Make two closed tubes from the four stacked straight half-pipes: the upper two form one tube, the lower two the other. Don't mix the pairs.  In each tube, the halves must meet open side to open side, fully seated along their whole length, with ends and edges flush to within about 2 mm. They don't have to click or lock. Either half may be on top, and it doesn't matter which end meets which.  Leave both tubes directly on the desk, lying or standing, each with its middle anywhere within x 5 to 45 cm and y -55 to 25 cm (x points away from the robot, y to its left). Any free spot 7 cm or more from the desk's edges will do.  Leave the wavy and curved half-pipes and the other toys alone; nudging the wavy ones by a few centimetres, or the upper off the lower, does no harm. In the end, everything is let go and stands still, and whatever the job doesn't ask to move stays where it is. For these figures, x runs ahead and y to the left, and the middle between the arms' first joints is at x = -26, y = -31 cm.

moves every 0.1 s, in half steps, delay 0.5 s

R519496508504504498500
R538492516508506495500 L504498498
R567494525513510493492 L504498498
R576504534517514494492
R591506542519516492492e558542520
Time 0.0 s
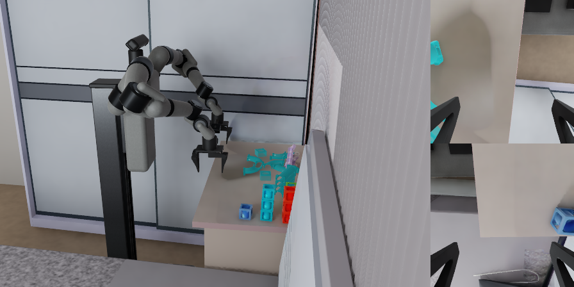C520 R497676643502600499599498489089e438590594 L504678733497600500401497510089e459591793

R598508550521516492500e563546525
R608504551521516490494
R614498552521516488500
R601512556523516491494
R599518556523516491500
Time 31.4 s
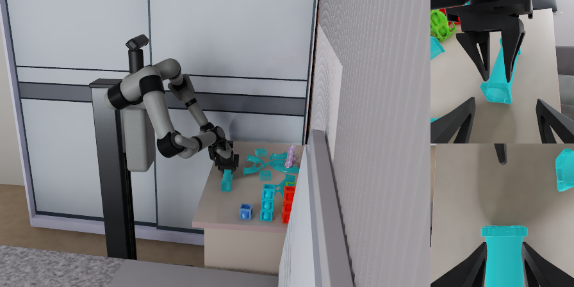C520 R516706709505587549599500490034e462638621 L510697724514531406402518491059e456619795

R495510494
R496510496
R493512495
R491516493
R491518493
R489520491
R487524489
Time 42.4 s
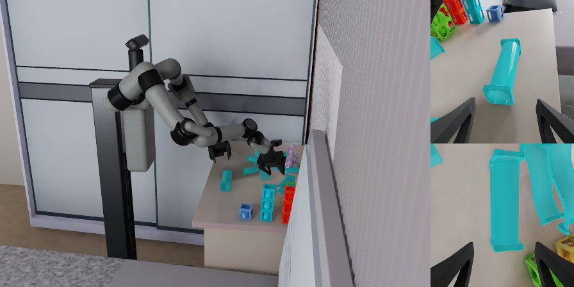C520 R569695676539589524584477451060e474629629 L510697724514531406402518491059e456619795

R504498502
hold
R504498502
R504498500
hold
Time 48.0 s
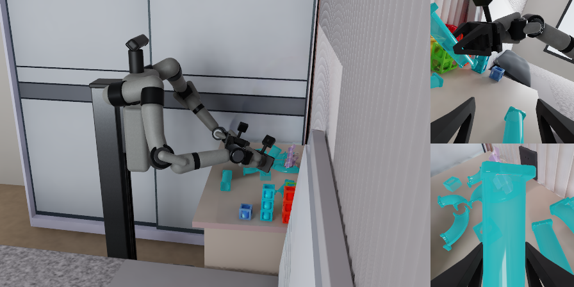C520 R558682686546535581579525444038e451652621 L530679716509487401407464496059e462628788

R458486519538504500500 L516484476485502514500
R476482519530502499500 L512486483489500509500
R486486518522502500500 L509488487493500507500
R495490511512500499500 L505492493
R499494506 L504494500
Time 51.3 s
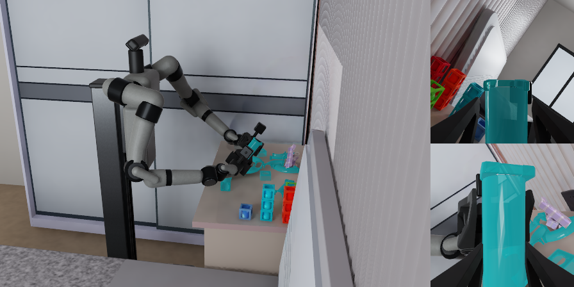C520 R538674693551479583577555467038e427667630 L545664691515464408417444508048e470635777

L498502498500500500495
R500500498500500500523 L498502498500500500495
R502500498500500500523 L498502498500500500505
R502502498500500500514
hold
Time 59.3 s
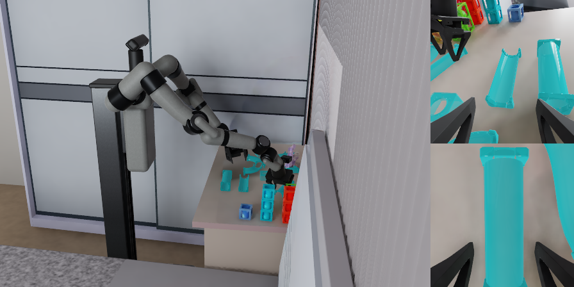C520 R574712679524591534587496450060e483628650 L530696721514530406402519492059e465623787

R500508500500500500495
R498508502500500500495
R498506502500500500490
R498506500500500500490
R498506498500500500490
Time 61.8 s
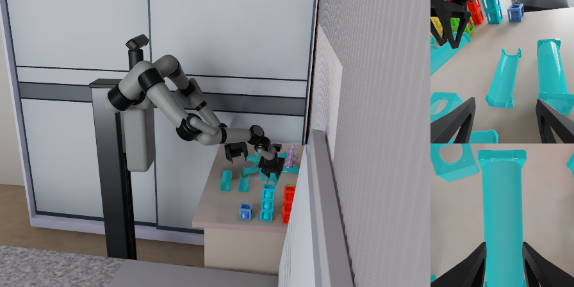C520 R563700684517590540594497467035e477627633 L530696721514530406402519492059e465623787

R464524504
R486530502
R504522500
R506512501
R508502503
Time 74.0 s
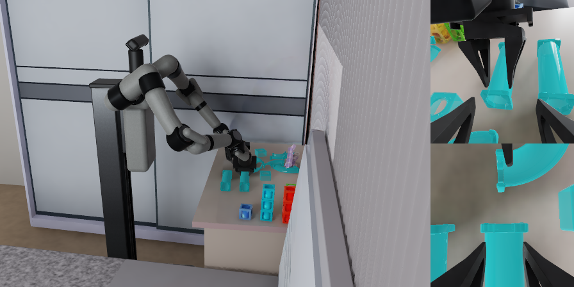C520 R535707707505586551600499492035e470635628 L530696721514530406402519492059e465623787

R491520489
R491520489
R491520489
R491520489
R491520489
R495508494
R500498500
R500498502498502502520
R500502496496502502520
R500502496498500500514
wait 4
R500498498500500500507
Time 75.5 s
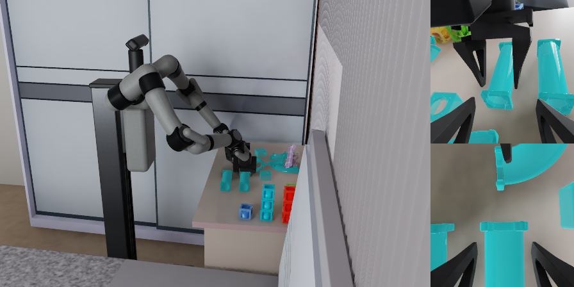C520 R535708707505586550600499491054e470635628 L530696721514530406402519492059e465623787

R500494498500500500507
R500468498
R501444494
R503438492
R503450490
R500456478
R501448472
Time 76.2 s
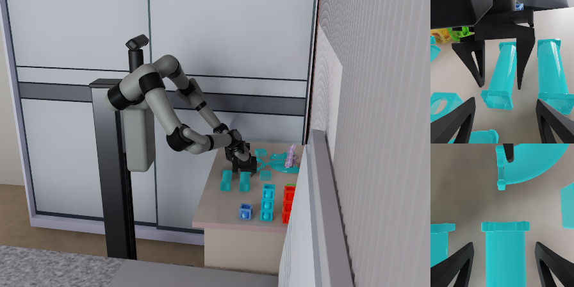C520 R535707707505587550600500491060e470634628 L530696721514530406402519492059e465623787

R503454472
R503466475
R499484488
R502490496
R500492500
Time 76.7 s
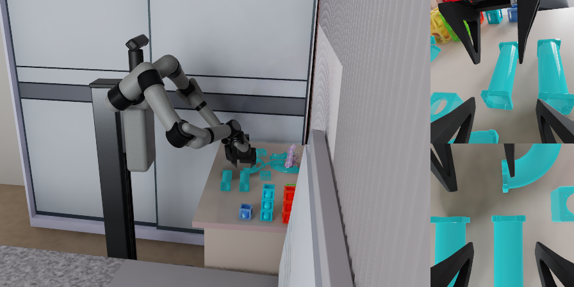C520 R534696704504587550600500492060e470629623 L530696721514530406402519492059e465623787

R500494500
R502494500
R502496500
R502496500
hold
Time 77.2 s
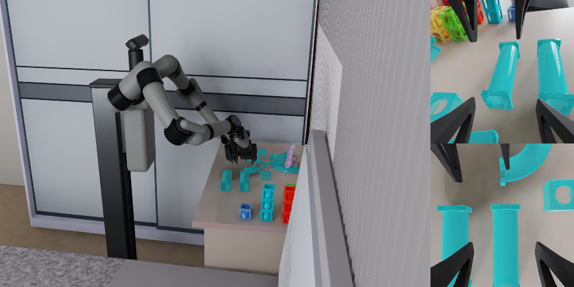C520 R534691701505587549600500491060e469626619 L530696721514530406402519492059e465623787

hold
hold
hold
hold
hold
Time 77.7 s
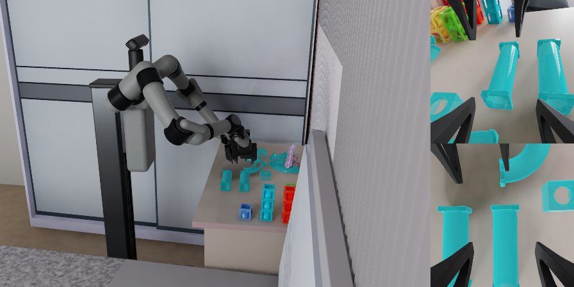C520 R534690701505587550600500491060e469625619 L530696721514530406402519492059e465623787

hold
hold
hold
hold
hold
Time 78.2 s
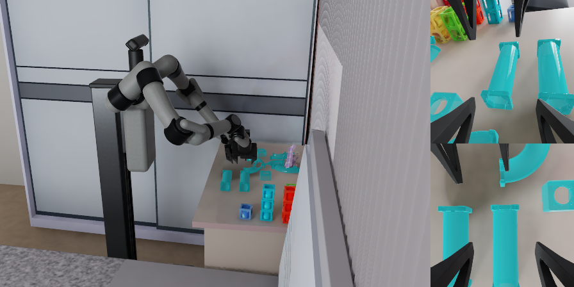C520 R534690700505587550600500491060e469625619 L530696721514530406402519492059e465623787

hold
hold
hold
hold
hold
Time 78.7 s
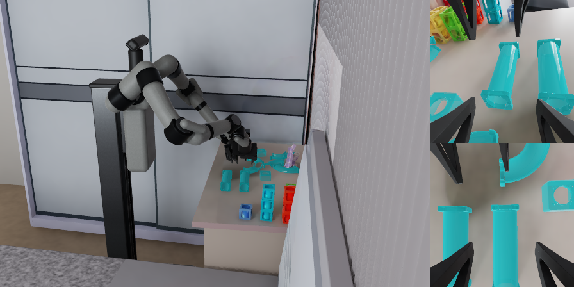C520 R534690700505587550600500491060e469625619 L530696721514530406402519492059e465623787

done
